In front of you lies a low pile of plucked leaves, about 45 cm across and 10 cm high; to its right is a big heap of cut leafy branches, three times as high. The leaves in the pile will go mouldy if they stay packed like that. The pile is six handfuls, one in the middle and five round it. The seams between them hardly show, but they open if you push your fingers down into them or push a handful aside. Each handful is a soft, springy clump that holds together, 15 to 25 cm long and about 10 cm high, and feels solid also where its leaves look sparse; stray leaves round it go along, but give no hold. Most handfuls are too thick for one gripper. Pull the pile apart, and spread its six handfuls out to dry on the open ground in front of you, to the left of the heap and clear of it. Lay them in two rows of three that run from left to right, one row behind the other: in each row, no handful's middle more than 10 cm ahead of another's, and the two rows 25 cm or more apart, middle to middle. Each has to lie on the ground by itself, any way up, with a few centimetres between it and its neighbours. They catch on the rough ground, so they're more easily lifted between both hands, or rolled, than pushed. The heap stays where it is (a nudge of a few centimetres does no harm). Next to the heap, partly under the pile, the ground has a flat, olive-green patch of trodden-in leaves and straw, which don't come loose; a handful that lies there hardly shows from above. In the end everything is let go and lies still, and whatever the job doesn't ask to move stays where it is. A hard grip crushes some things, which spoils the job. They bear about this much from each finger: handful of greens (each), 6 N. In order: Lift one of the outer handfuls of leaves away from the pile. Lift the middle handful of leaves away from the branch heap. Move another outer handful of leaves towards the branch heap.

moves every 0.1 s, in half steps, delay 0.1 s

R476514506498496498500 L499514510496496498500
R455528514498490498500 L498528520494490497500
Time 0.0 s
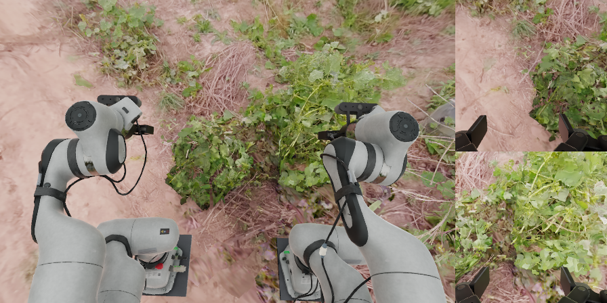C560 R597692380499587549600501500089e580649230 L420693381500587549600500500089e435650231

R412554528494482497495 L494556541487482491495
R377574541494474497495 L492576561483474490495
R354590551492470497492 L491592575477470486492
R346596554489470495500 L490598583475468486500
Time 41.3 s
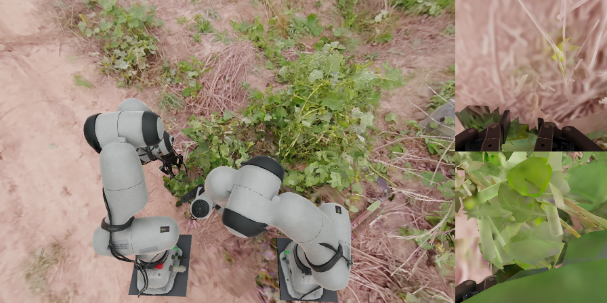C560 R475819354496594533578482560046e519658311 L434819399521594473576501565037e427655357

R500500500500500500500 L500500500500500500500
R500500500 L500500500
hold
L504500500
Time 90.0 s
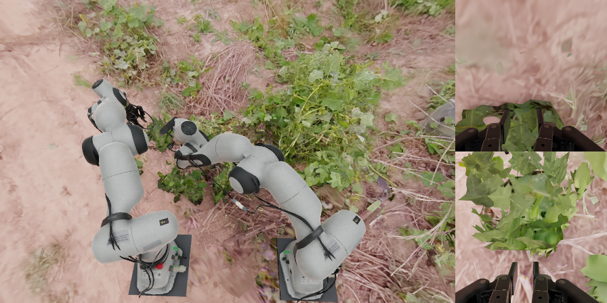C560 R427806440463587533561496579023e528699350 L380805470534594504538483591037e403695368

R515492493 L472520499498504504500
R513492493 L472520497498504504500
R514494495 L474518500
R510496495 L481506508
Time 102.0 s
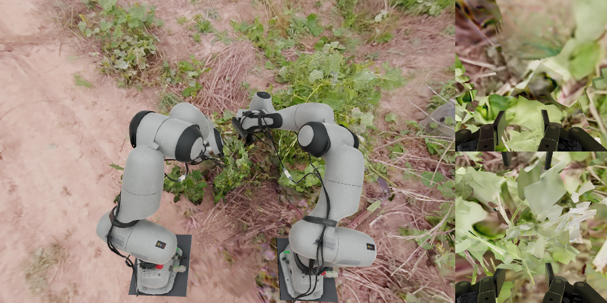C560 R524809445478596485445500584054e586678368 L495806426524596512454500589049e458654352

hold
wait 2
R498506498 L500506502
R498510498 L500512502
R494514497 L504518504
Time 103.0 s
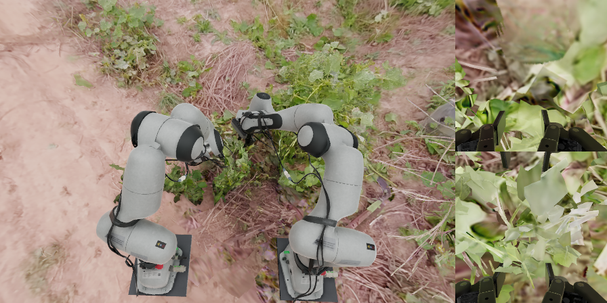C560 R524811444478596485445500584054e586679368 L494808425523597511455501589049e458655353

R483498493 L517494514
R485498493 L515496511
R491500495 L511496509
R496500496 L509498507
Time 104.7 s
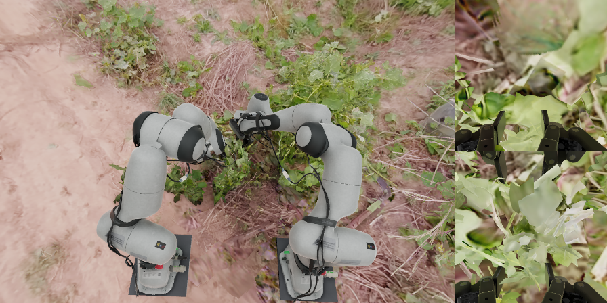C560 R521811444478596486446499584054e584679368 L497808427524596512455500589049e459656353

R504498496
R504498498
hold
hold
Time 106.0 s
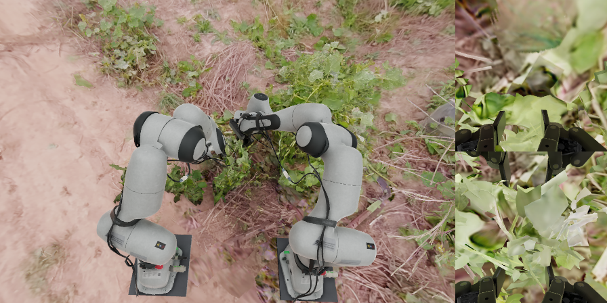C560 R521810444478597486445500584054e584677368 L497808428524596512454500589049e460656353

R506462497 L516462505
R508460497 L512456499
R508464495 L505458493
R504470496 L501460488
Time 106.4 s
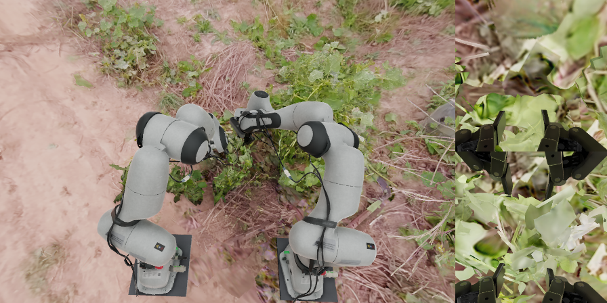C560 R522806444480597487445500583054e584675367 L501805431524596514453499588049e462656352

R500480496 L496470482
R498488496 L494478480
R495492494 L492484479
R495494494 L490486477
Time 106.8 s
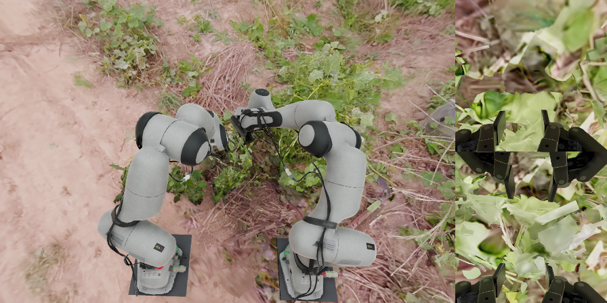C560 R523803444480597487445500584054e585673366 L502802432524596514453498588049e462655351

R494494497 L490486477
R496494498 L490486477
R498496500 L490486479
L490488481
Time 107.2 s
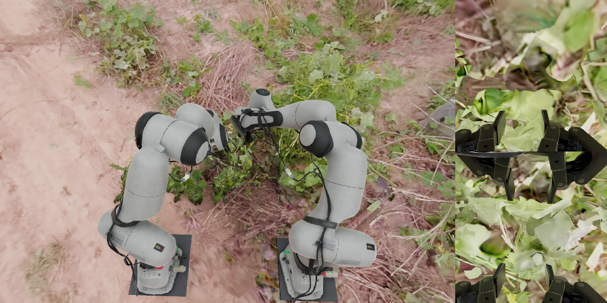C560 R523803444479597486446500584054e585673366 L502801432524596513454500589049e462654351

L492492483
L495496486
L497500492
hold
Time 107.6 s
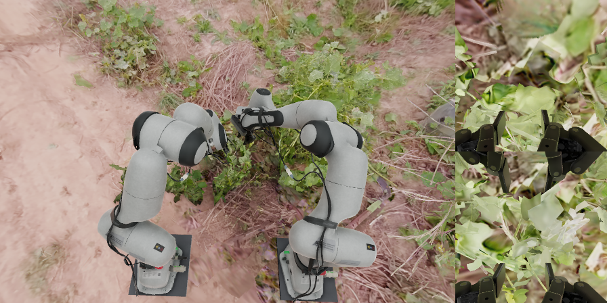C560 R523802444478597486446500584054e586673366 L501800429524596512454500589049e461652349

L502504504
L503504506
L503504506
L503504506
L503504506
L503504506
L503504506
L503504506
L503504506
L503504506
L503504506
L503504506
L501504506
L501504506
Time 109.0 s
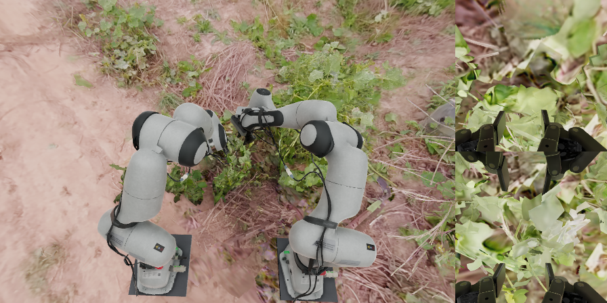C560 R523802444478597486445500584054e586673366 L500800429524596512455501589049e461652349

L500502504
hold
hold
hold
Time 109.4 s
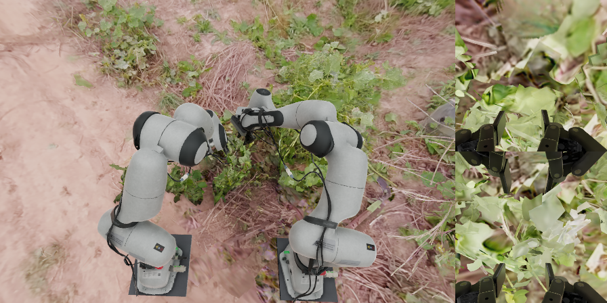C560 R523803443478596486445500584054e586673366 L501800429524596512454500589049e461652349

hold
R507500505500502502500 L489498491
R515502509498506502500 L478498484500498500500
R527508512496510504500 L463506473
R538516517497514506500 L448512461500496498500
R532532515499512506500 L456530460
R521546512498508504500 L469544465498500498500
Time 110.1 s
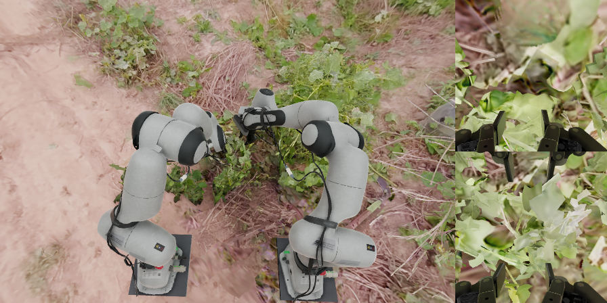C560 R526804444476596485449501586054e588674366 L497802428523597513453499588049e460653350

R507558509 L484554473496500498500
R497562510 L494562482494500501500
R487550507 L507552493
R483538508 L517538507
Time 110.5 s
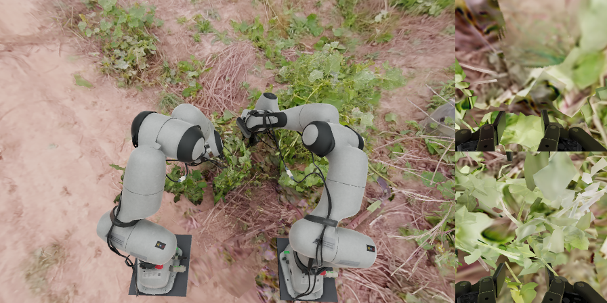C560 R528811444474595484452502587054e589678368 L493809424521597511452501588049e459655353

R476520504 L526520516502502496500
R476508500504498500500 L528508518
R474504496 L528502518
R469504493 L527498514
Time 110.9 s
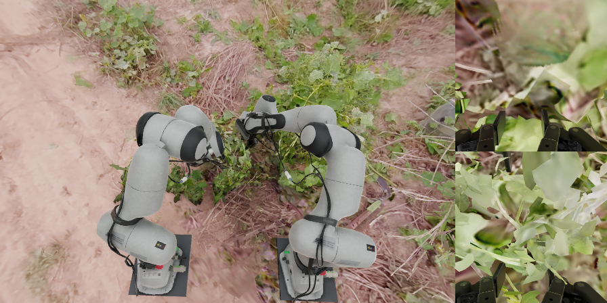C560 R527814444473595484452501587054e589680368 L495813426522597510452501588049e460659355

R465504491 L523500510502500498500
R465504489502500502500 L517500507
R467504491 L510502503
R473504490 L506500501
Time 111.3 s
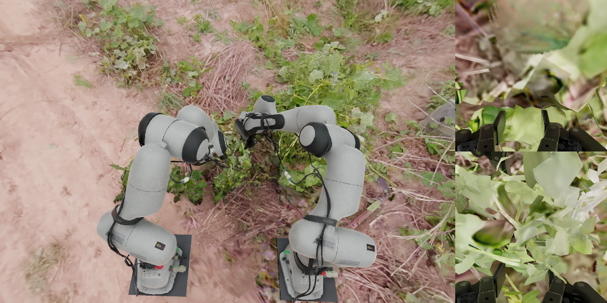C560 R525814443473595484451501587054e588680368 L498813428523597511453500588049e461660356

R477506492 L506500503
R481506492 L508498503
R481506492 L508498503
R483504491 L508498503
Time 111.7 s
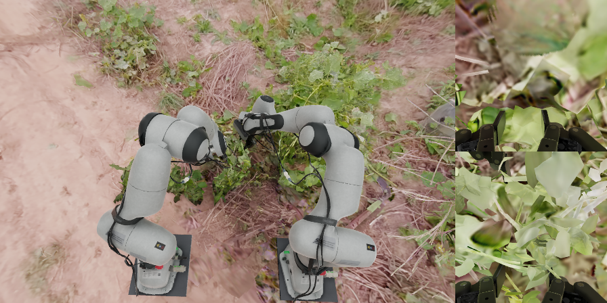C560 R524814443473595484451500587054e587681369 L498813428522597511453500588049e462660356

R483504491 L508498503
R485504491 L508498503
R485504491 L508498501
R485504491 L508498501
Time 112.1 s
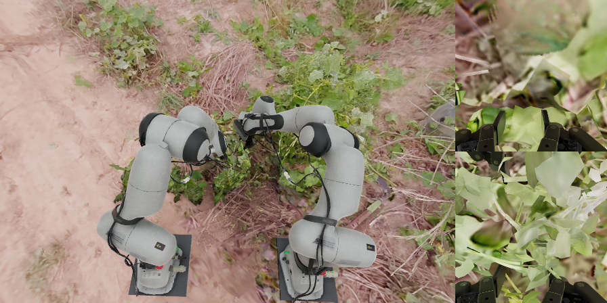C560 R524814443473595485451500587054e587681369 L498813428522597511452500588049e462661356

R485504491 L508498501
R485504491 L506498501
R483504491 L504498500
R483504490 L502496500
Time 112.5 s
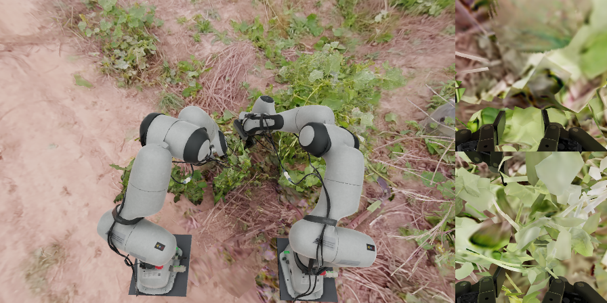C560 R524814444473595485451500587054e587681369 L499814428523597512452501588049e462661356

R483504490
R483502490
R483502490
R481502490
R481502490
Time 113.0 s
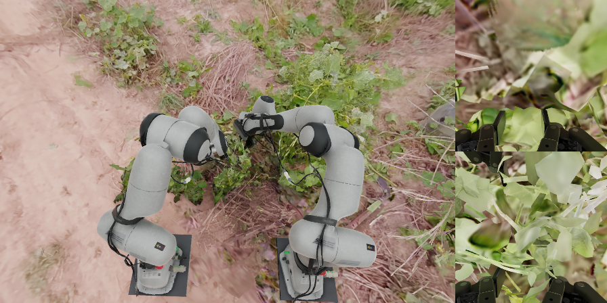C560 R524814444473595485451500587054e588681369 L499813429523597511452501588049e462661356

R481498490 L500494498502500498500
R481494490 L500488498
R483482490 L504476498
R487470487 L506466499
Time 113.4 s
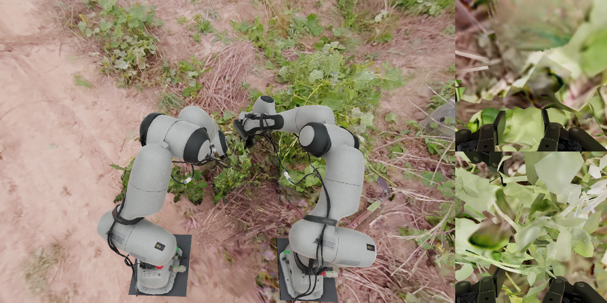C560 R524814444473595485451500587054e587680369 L499813429523597512453501588049e462661355

R491458487 L510452497
R503446488 L511446493
R517446490 L505456488
R523446490 L497466484
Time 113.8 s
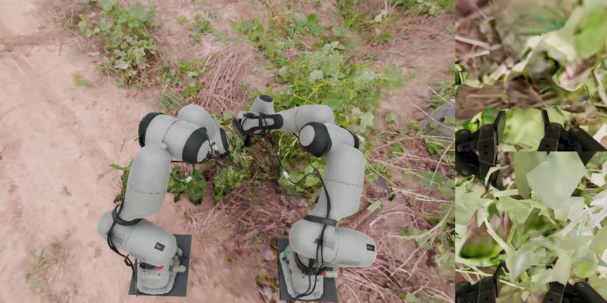C560 R522811444472595485451499587054e587679368 L503808431525596513454500589049e462658354

R519458484 L490480479
R512466481 L484492477
R510474481 L480498476498496504500
R508476481 L478500478498496504500
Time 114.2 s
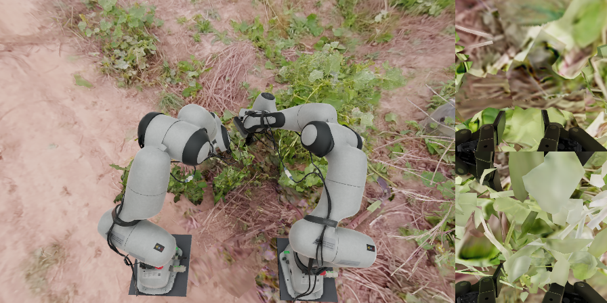C560 R523808444472595487451498587054e588677367 L504804431526596513454500589049e463656352

R509478483 L478500480498496504500
R509476483 L478498482
R509478485 L480498484
R509482491 L483496490
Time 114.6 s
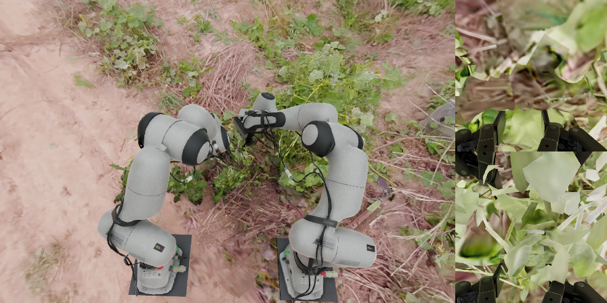C560 R523807443472595485451499587054e588676367 L504805429525596513453501588049e463656352

R510490495 L487498493
R508500499 L492500497
R506506501 L496502500
R502508504 L498502502
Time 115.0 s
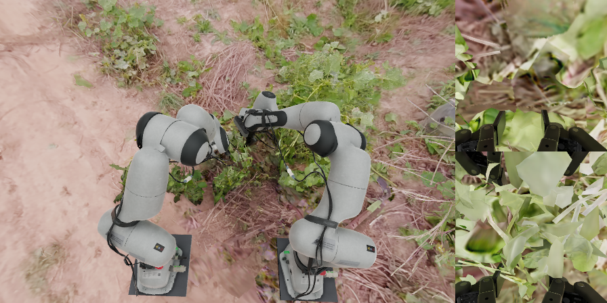C560 R524804442472595484451500587054e589673366 L502804428524596513452500588049e462654351

R503506506 L498502504
R501506508 L498502502
R501506508 L498502502
R501506508
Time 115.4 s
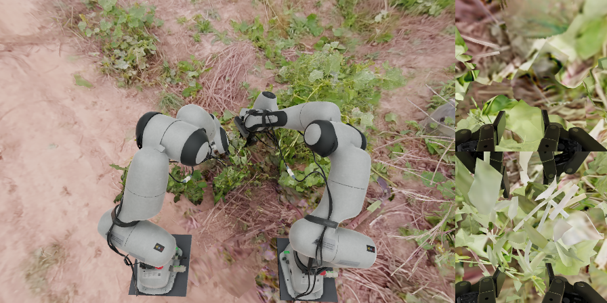C560 R524805441472595484452500587054e589673366 L502804428524596513452500588049e462654351

R499506508
R499504506
R497504506
R497504506
R497504506
R497504506
R496504504
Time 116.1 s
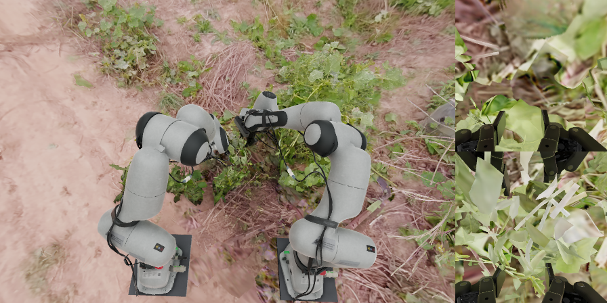C560 R525805442472595484452500588054e589673366 L502804428524596513452500588049e462654351

R496504504
R496504502
hold
hold
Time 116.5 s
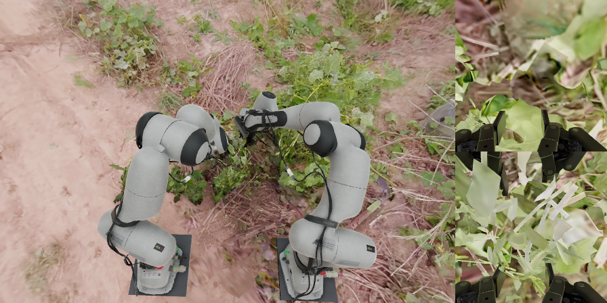C560 R524805442472595485452500588054e589674366 L501804428524596513452500588049e462654351

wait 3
R500498500 L504504502
R498500498 L506504503
R496500496 L511504505
R491502495 L513506507
R491502493 L515506509
R491502493 L515506511
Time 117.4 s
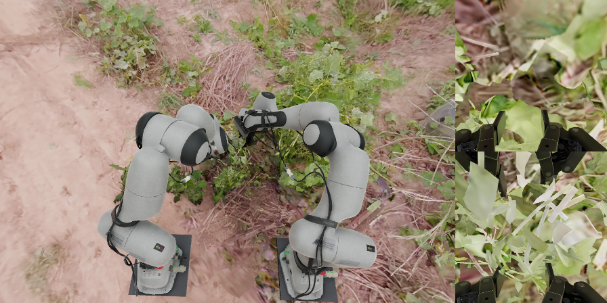C560 R523806442472595485452500587054e589674366 L501804428524596513453500588049e462654351

R495502492 L515506511
R497502494 L515504509
R497502494 L515504509
R497502494 L513504507
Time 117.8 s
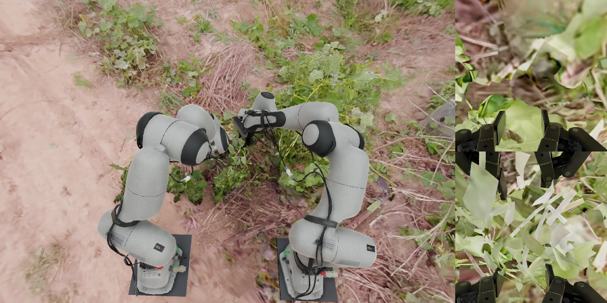C560 R523806442472595485451500587054e588674366 L502804428524596513453500588049e462655351

R497502494 L513502507
R495502494 L511502505
R495500494 L508502503
R495500494 L506500501
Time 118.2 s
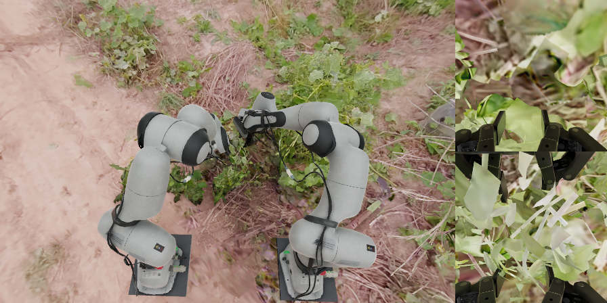C560 R523806442472595485451500587054e588674366 L503805429524596513453500588049e463656351

R493500495 L504498502
R495498494 L504498502
R496498496 L502496502
R496498496 L502496504
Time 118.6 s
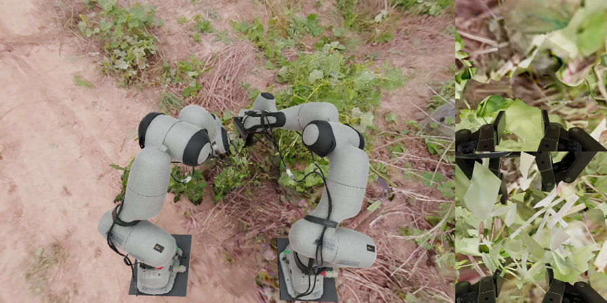C560 R523806442472595485451500587054e588674366 L503805429524596513453500588049e463656351

R496498496 L502496504
R496498496 L502496502
R496496496 L502496502
R496496496
R496496496
R498490496 L504490502
R498484496 L504484502
R504472498 L510472501
R508462497 L514462503
R514456499 L520454502
R520452496 L526450502
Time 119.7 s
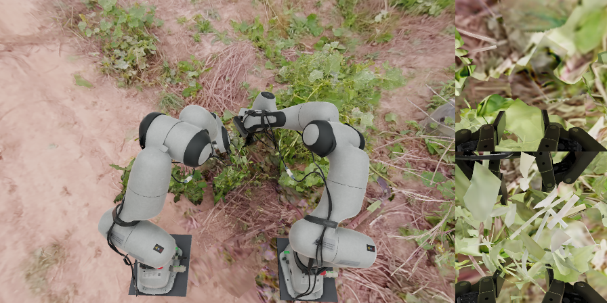C560 R524805443473595486451499587054e588673366 L504804430523596513452500588049e464655351

R519458490 L524456498
R517462486 L522464496
R509472485 L514474495
R503478484 L507482493
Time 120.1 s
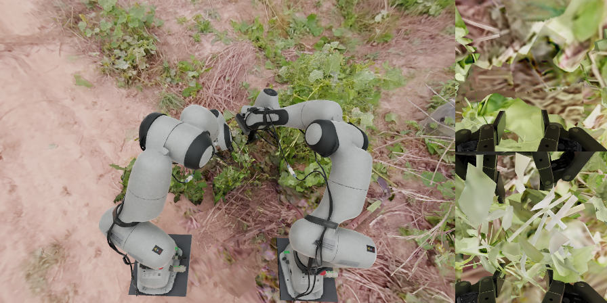C560 R527801444473596487452498588054e589671365 L507799431524596513452500588049e465654348

R499482484494498503500 L503486494
R499482484494498503500 L503486494
R499482484494498503500 L503486494
R499482484 L503486494
R499482486 L504486496
R499482486 L504486496
R507478493 L512482503
R516476501 L521480510
R531470513 L536474523
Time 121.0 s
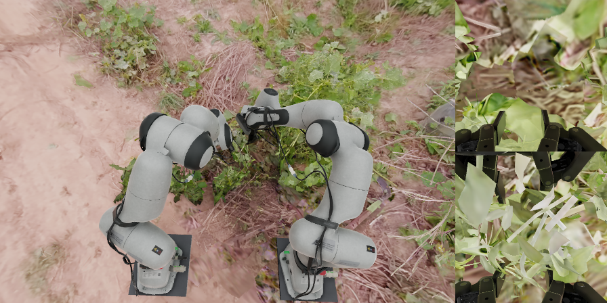C560 R527801444474596487452499588054e590670365 L507799431524596513452500588049e466653348

R545466526 L549472536
R553466535496496502500 L558474545
R556468541496496504500 L561480551
R556478545496496504500 L561494557
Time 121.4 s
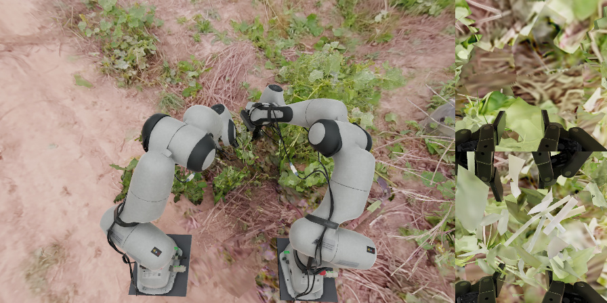C560 R533798447474596487453499588054e592670364 L513795434524596512452501588049e467654347

R555486547494496505500 L560504561
R551502548494496505500 L556518561
R545514548495498507500 L552528562
R532526539495498507500 L537536549
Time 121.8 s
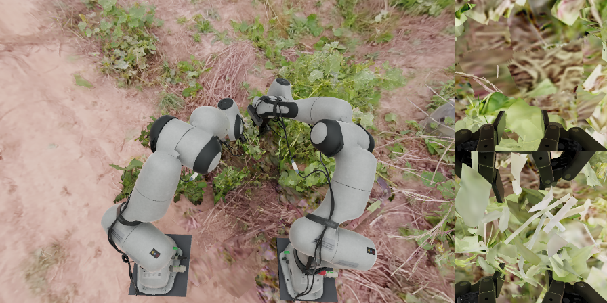C560 R543795455476596487452500588054e594672365 L523793441524596512453501588049e472659348

R519532528495498507500 L524540540
R506534518495496507500 L513540527
R499534510495496507500 L506538522
R497526506496496504500 L503528516
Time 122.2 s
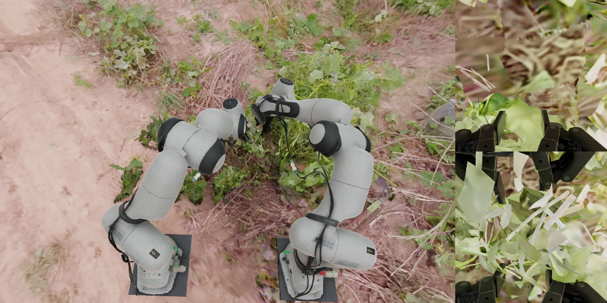C560 R547800458474596487453500588054e595677367 L527798446524596512453501588049e475665351

R497520506496496504500 L501520516
R501514508 L497516512
R503510510 L493514509
R511506513 L484514503
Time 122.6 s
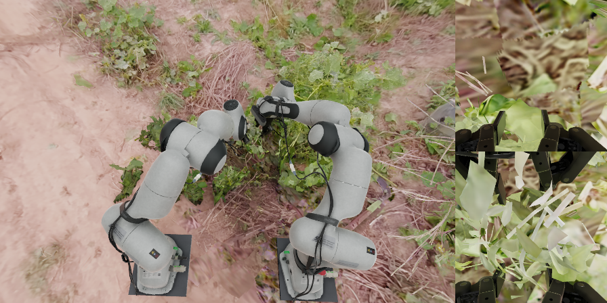C560 R547803459473595486453500588054e595680368 L527802446523597512453501588049e476668352

R518504516 L476516498
R528496522 L463516491
R536490525 L452516482
R545482528 L443512473
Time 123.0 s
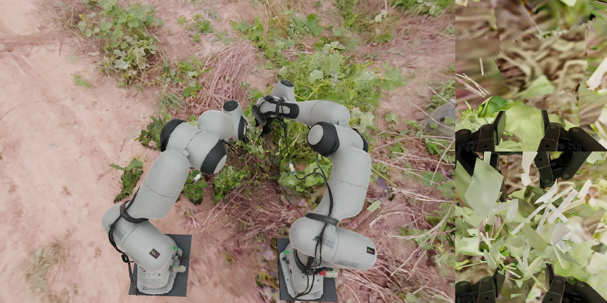C560 R548803460473595486453500588054e595681368 L526803446523597513452500588049e475668353

R551480529 L437506466
R544484524 L445500467
R538492517 L457492470
R529498509 L468488475
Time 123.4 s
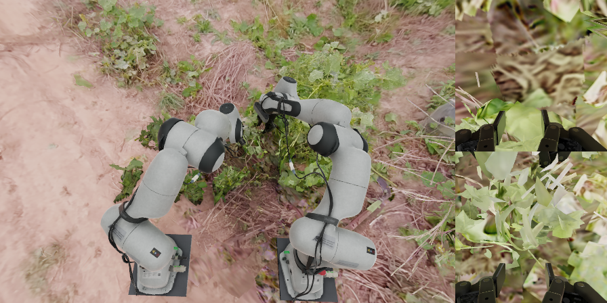C560 R551800463474596486452500588054e595682368 L521805445522597513452499588049e474668354

R523502506 L474488476
R523502506 L476490478
R523500506 L474496476
R521498506 L476502478
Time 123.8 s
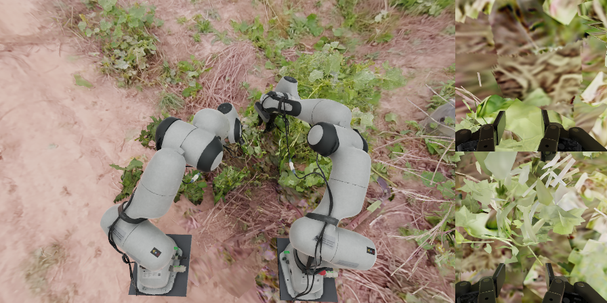C560 R552800463474595486452500588054e596682368 L520803445524596514452499588049e472666353

R512498505 L482508482
R504498502 L491510487
L499508494
R496500498 L504506502
